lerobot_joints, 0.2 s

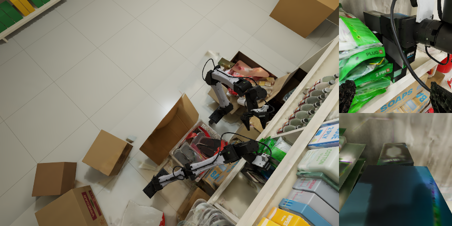R joints 66 144 167 -36 66 11, 372 95 721, 100 0 -10, 0 -100 1, 64. L joints -9 36 63 -38 30 5, 197 252 724, 75 -64 -17, -65 -76 0, 85. Camera -10 -227 1640, -21 22 -95, 73 69 0
{"right_j1.pos": 65.9, "right_j2.pos": 143.8, "right_j3.pos": 166.6, "right_j4.pos": -35.8, "right_j5.pos": 65.5, "right_j6.pos": 11.4, "right_grip.pos": 68, "left_j1.pos": -9.1, "left_j2.pos": 36.0, "left_j3.pos": 63.1, "left_j4.pos": -38.2, "left_j5.pos": 30.5, "left_j6.pos": 5.4, "left_grip.pos": 91}

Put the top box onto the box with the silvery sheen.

{"right_j1.pos": 66.0, "right_j2.pos": 143.7, "right_j3.pos": 166.5, "right_j4.pos": -35.8, "right_j5.pos": 65.6, "right_j6.pos": 11.5, "right_grip.pos": 64, "left_j1.pos": -9.1, "left_j2.pos": 36.0, "left_j3.pos": 63.1, "left_j4.pos": -38.2, "left_j5.pos": 30.5, "left_j6.pos": 5.4, "left_grip.pos": 90}
